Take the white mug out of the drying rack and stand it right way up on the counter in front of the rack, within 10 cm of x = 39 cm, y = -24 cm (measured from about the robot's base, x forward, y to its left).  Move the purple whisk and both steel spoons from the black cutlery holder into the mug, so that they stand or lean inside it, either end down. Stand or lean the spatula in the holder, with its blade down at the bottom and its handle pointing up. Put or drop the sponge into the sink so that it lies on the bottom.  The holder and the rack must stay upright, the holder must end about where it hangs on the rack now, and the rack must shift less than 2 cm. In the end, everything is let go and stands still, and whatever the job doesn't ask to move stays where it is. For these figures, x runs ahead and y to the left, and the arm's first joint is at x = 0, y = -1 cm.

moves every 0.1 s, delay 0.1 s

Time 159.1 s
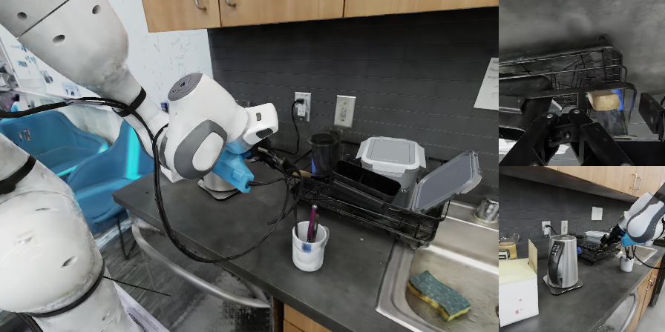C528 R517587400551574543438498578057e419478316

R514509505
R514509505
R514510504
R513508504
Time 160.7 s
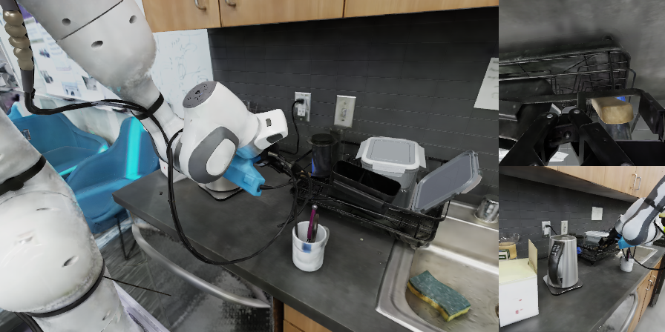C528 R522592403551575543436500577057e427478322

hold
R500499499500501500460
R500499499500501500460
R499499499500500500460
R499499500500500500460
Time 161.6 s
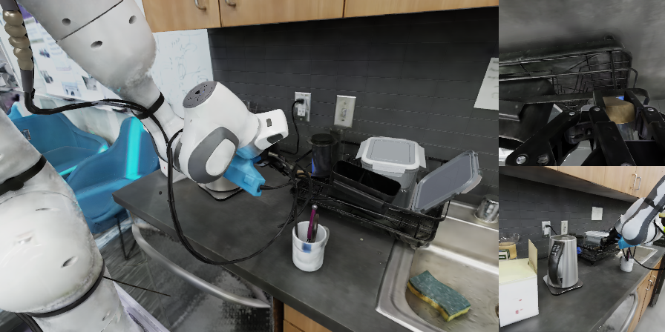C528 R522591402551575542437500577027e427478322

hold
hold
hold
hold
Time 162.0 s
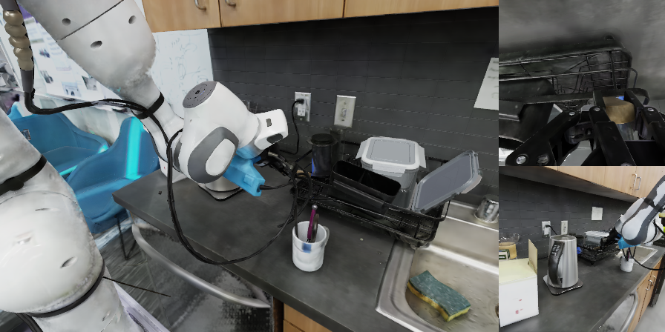C528 R522591402551575542437500578027e426478322

R496483498
R493467495
R489450493500502502490
R486437491501505505490
R485433490502511510490
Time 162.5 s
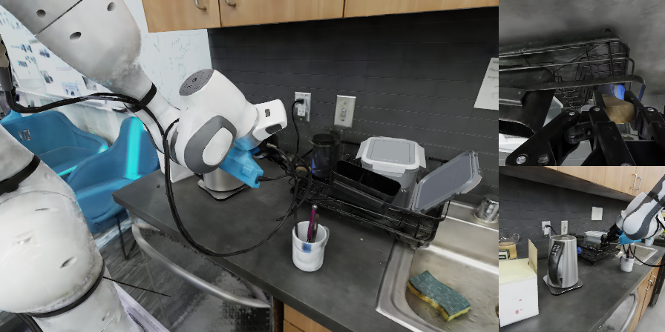C528 R521584402551575542437500578027e419478317

R485433489503516515490
R486436488503520518490
R488439489503522519490
R490441490503523520490
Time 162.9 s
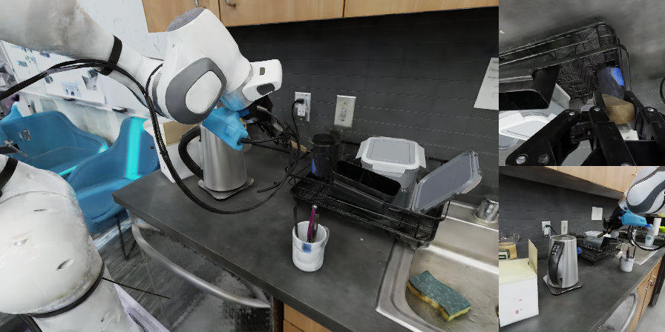C528 R516565400546581537449490585027e402481306

R492443492503523520490
R497448493503523521490
R502451493503523521490
R510458493503523522490
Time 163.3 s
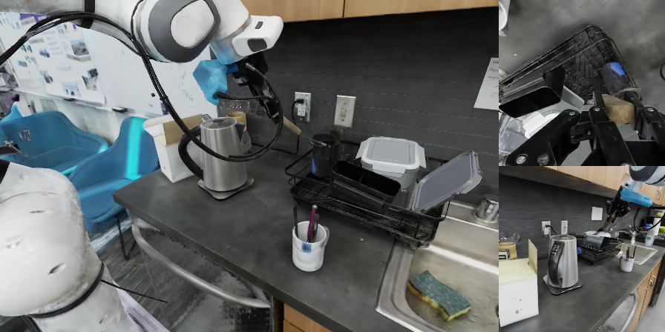C528 R512548397537588531470480593027e394484303

R516463494503523522490
R526472494503523522490
R534478495503524523490
R540483494502524523490
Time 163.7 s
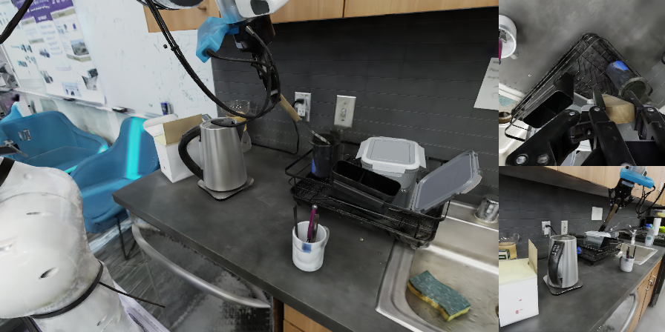C528 R512537394526592528493473596027e397483307

R544485494502524524490
R545485494502523524490
R546485494502524524490
R546485494502524523490
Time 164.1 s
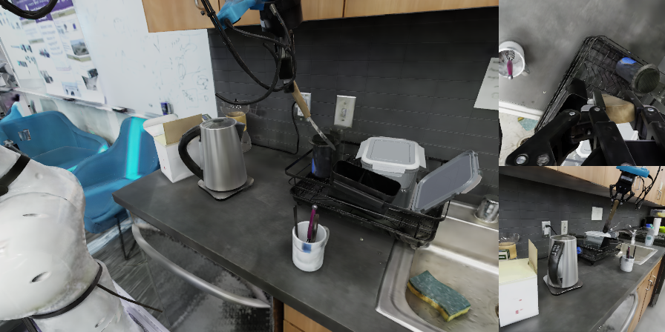C528 R520531392512595527519471594027e408479314

R546485493502524523490
R536490495501518517490
R536495495500516516490
R533499495500515514490
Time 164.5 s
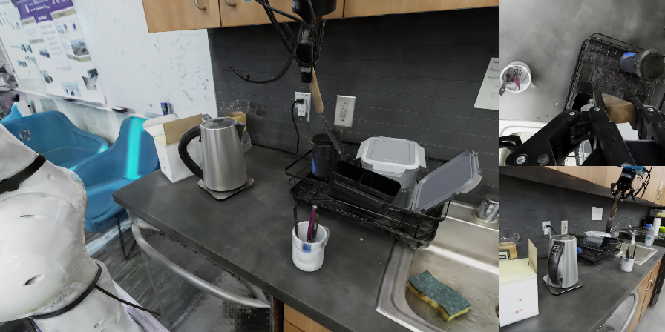C528 R529527391500596529540473588027e421477319

R532500494500515514490
R530501493500514512490
R528503493499512511490
R524505493499510509490
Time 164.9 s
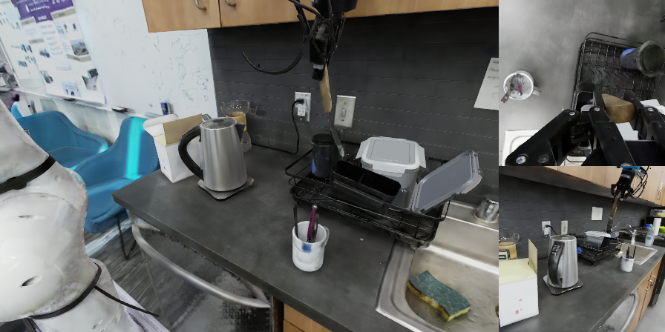C528 R535526390493595531551477583027e429478322

R522505494499509508490
R521506494499509508490
R520506493499509508490
R520506493499508507490
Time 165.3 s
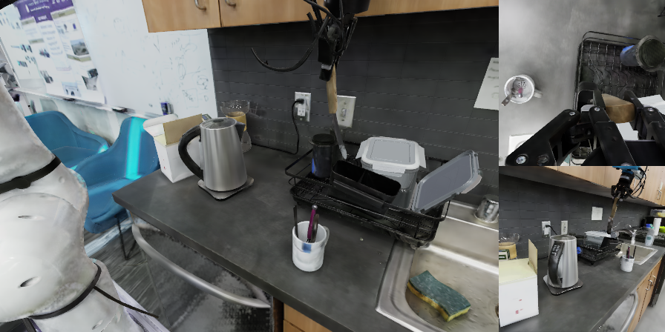C528 R538527390490594532556479580027e434478324

R517506493498507506490
R514505493498506505490
R511504494498506504490
R510504494498505504490
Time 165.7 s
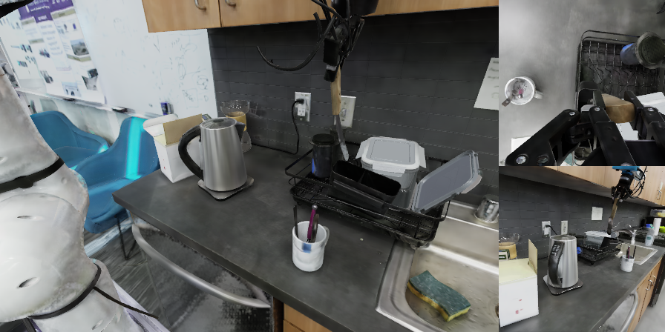C528 R540527390488594533558480579027e437479325

R510504494498505504490
R510504494498505504490
R510505494499504503490
R507504496499503502490
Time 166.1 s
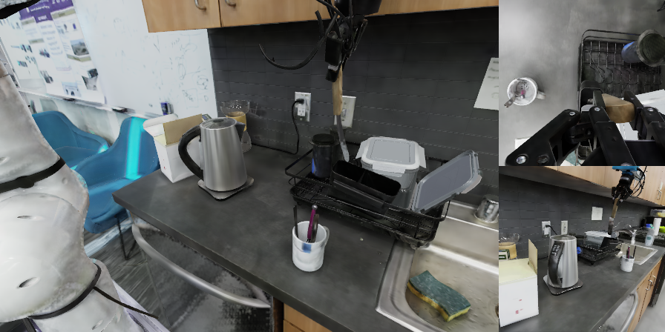C528 R541527389487594532561482577027e439479325

R504502499
hold
R498498501
R497498501
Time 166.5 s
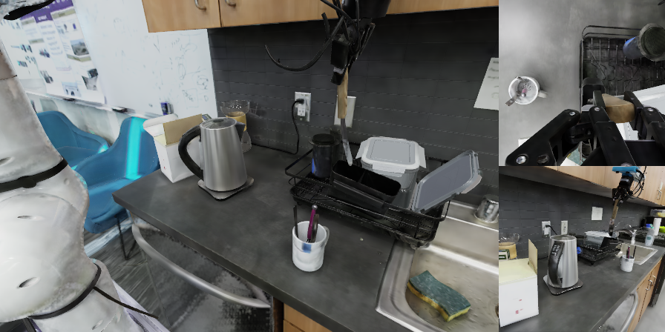C528 R544528388486594532563483576027e441480326

R497499500
R497500500
R498500499
R498500498
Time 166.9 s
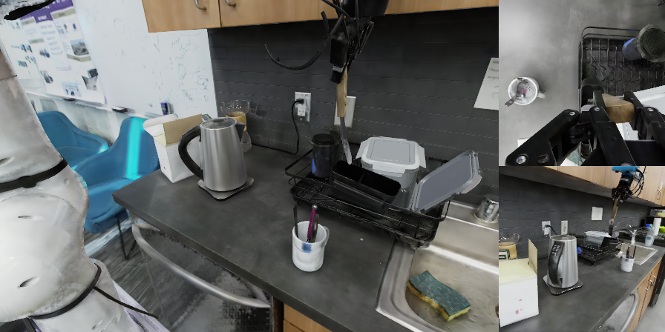C528 R543528389486594532563483576027e441480326

R498500498
R498501498
R498501498
R498501498
R498502499
R499502499
R499502499
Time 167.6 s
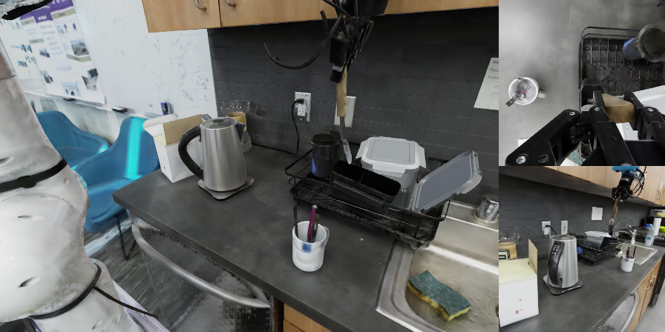C528 R543528388487594532563483576027e440480326

hold
hold
hold
hold
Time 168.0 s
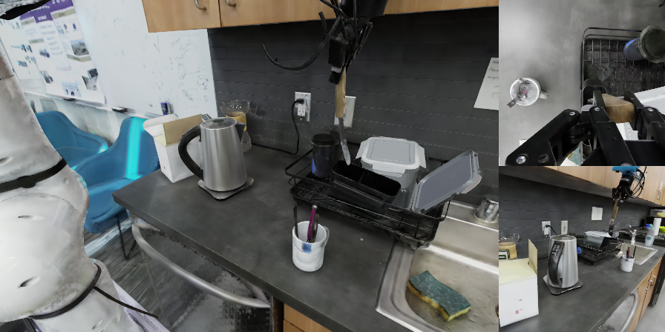C528 R542528388486594532563484576027e440479326

hold
R502511503
R502522506499500498490
R501532509497500497490
R500538510496501496490
R498539511495501495490
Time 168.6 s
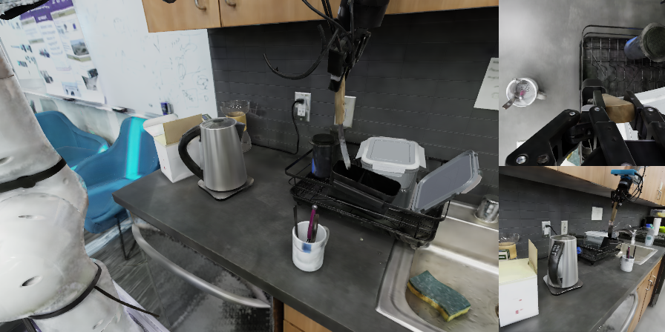C528 R543534390487594531563484576027e440479326

R497538511494502494490
R496526508496501496490
R496523507496502496490
R497519505496502496490
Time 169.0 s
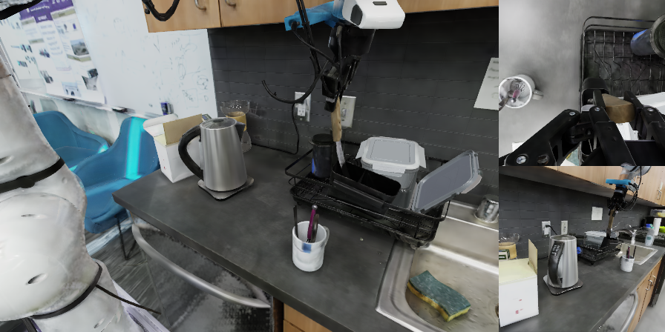C528 R542545393491596527562485577027e438479326

R499519505496502496490
R499515504497502497490
R499513504498502497490
R500511503498501497490
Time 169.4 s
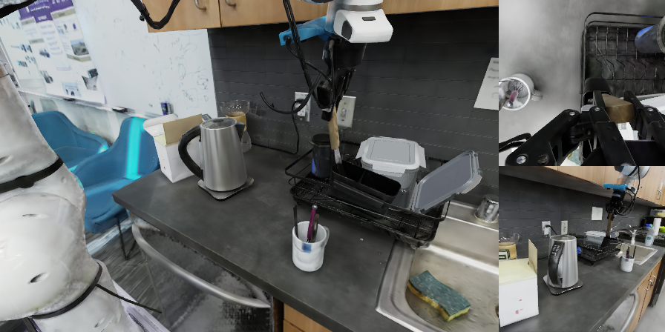C528 R542550395493597524563485576027e437479326

R500510503498501497490
R500509504498501497490
R500509504498502497490
R500508504498502498490
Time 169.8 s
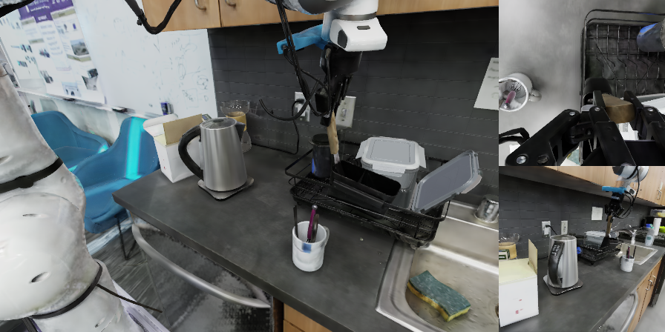C528 R542553396495597523563485576027e437479327

R500507503498501498490
R501504502
R501502501
R502500501499501499533
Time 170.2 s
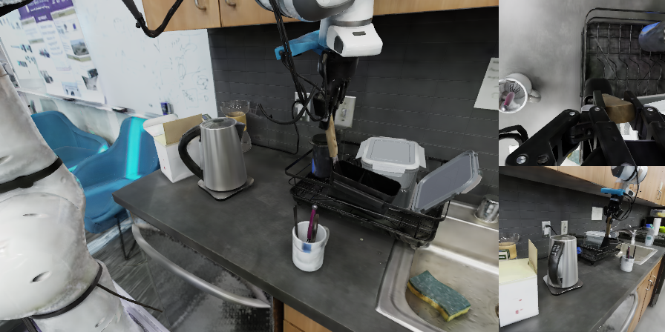C528 R541556396496597522563485576027e437479327

R502500501499501499533
R502499501499501499533
R502499501499501499524
R501499501499501499515
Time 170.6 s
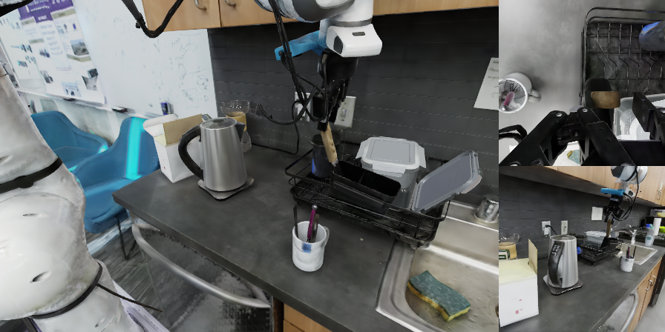C528 R541556396497598522563485576050e437479327

R501500501499501499505
hold
hold
R501501498
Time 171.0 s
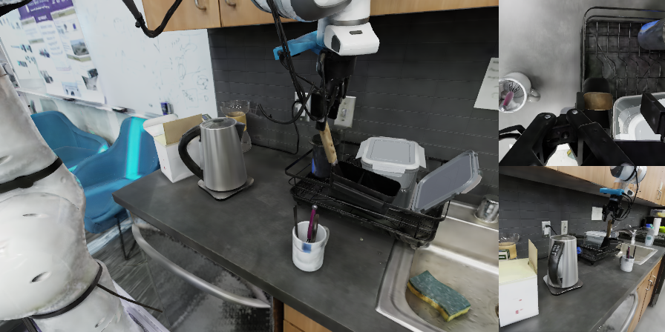C528 R541555397498598521563485576060e437479327

hold
hold
hold
hold
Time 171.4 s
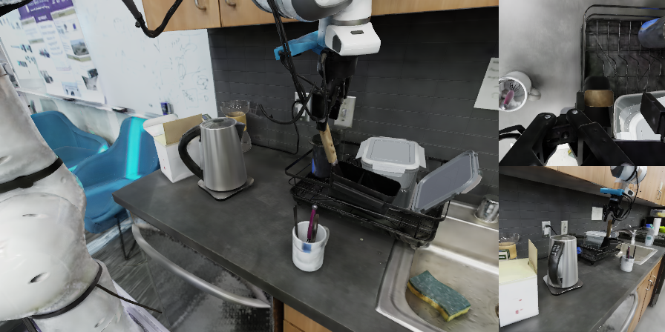C528 R542556396498598521564485576060e436479327

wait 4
R501486497500500500509
R501473494500500500509
R495460484500500500517
R488452474500499501510
R483457468500499501515
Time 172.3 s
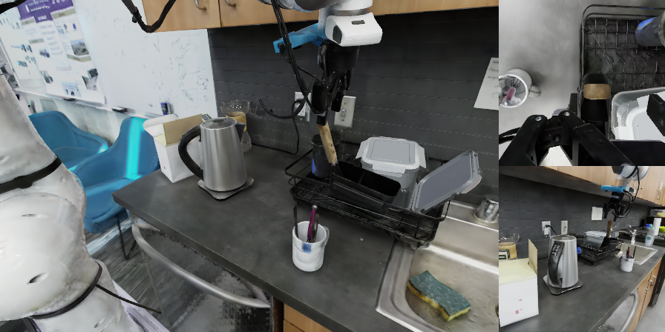C528 R541550395499598521564484575075e435479326

R481467468500499502506
R482478472500499502505
R483488477
R485494481
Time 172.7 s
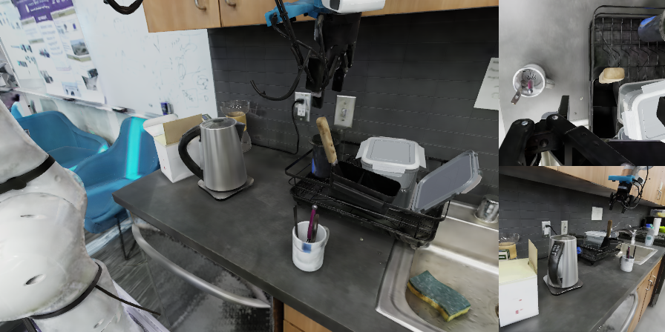C528 R538540387500598521565484574086e428478322

R487496484499497502500
R488496486499497502500
R489496487
R490495487
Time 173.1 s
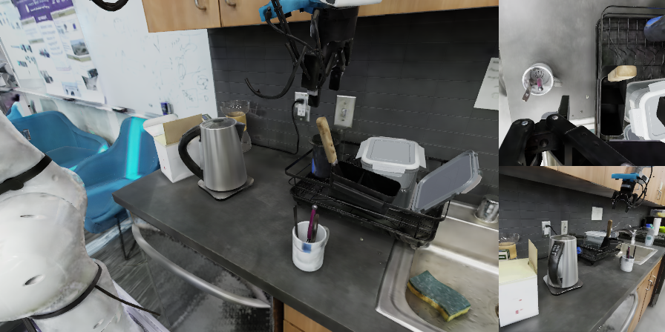C528 R535538383499598521565484575086e425477320

R490495487
R490495487
R492496489
R493497492
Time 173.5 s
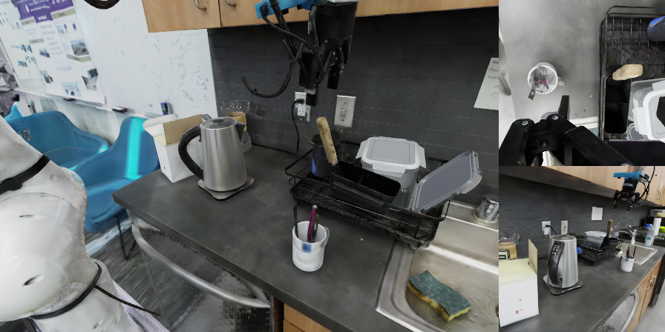C528 R534537381499598521564485575086e423477319

R495498494
R495499495
R496500495
R496499495
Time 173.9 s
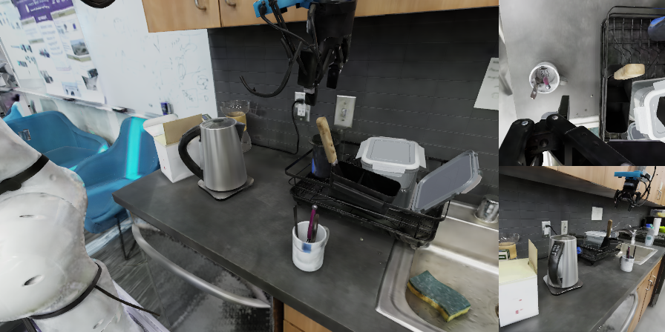C528 R533537380499598521564485575086e423477319

R497499496
R498498498
R499498500
R499498502
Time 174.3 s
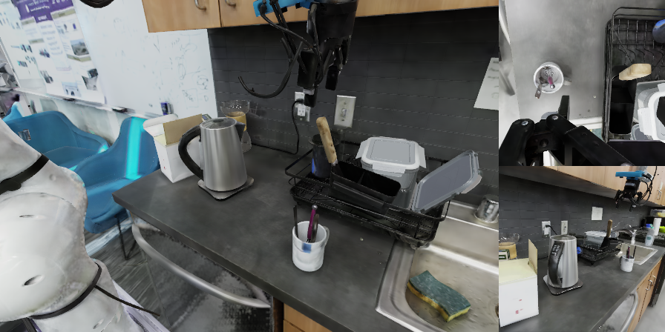C528 R532537378498598520563486576086e423477319

R500499503
R500499503
R501499502
hold
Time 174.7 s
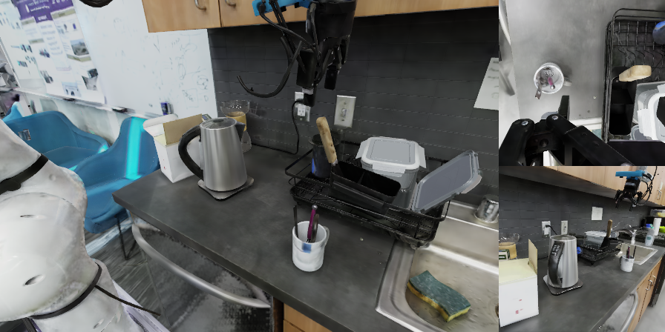C528 R532537379497598520563486576086e422477319

hold
hold
hold
hold
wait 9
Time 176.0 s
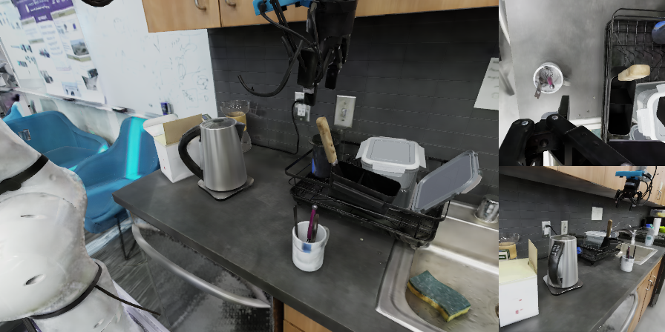C528 R532537379497598520563486576086e423477319

hold
hold
hold
hold
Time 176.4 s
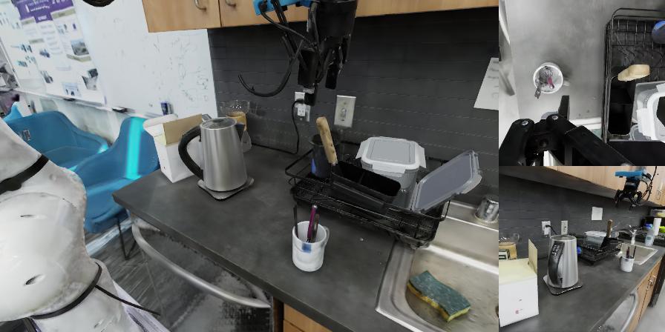C528 R532536379497598520563486576086e423477319

done
